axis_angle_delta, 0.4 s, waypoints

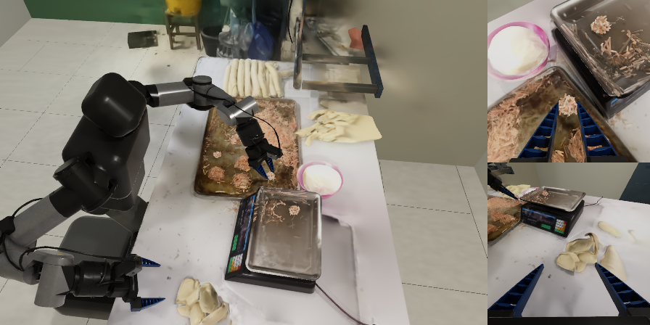R 243 -416 157, 75 30 -59, 38 -93 1, 101. L 544 69 106, 47 -32 -82, -56 -83 0, 33. Camera 535 -795 1155, -7 66 -75, 99 10 0

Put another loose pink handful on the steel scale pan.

left position: 0.8 -9.0 9.7; rotation: -0.55 -0.67 -0.50 0.5; gripper: 3.2
